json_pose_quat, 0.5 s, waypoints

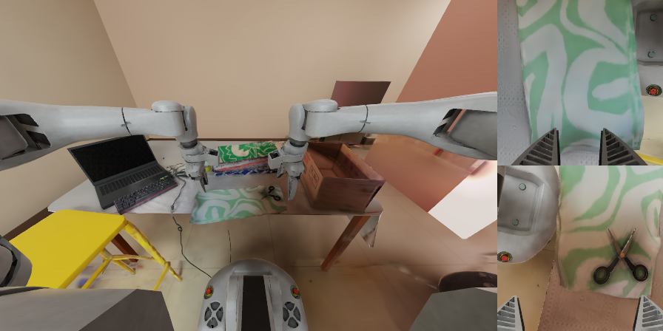R 369 -141 160, 16 0 -99, 96 23 16, 119. L 377 230 150, 16 0 -99, -99 -2 -16, 43. Base. Camera -113 27 593, 83 0 -55, 0 -100 1
{"right": {"position": [0.369, -0.141, 0.160], "rotation": [0.063, 0.618, 0.782, 0.050], "gripper": 0.119}, "left": {"position": [0.377, 0.230, 0.150], "rotation": [0.054, -0.711, 0.699, -0.058], "gripper": 0.043}, "base": [0.000, 0.000, 0.000]}

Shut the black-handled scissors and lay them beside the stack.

{"left": {"position": [0.376, 0.230, 0.150]}, "base": [0.023, 0.007, 0.001]}
